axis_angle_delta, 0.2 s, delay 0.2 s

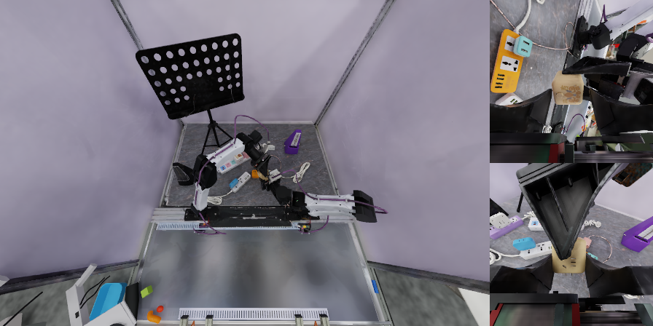R 184 -75 175, 88 45 -16, 46 -88 8, 57. L 199 -66 195, -44 -68 -59, -62 -25 75, 79. Camera -151 35 941, 48 0 -88, 0 -100 -1

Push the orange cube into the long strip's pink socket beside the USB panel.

right position: 0.0 0.0 0.0; rotation: 0.10 0.21 0.97 0.1; gripper: 4.4
left position: 0.0 0.0 -0.9; rotation: 0.99 0.13 0.01 0.9; gripper: 8.0
